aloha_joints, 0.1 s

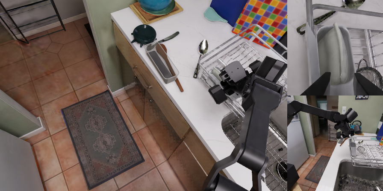R joints -62 120 106 -30 -25 -57, 465 329 422, 37 67 -64, 90 -8 43, 17. Camera -9 150 982, 25 42 -87, 87 -50 1
[-1.080, 2.099, 1.845, -0.529, -0.430, -0.993, 0.20]

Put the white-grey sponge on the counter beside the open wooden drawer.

[-1.080, 2.102, 1.853, -0.535, -0.430, -0.985, 0.20]
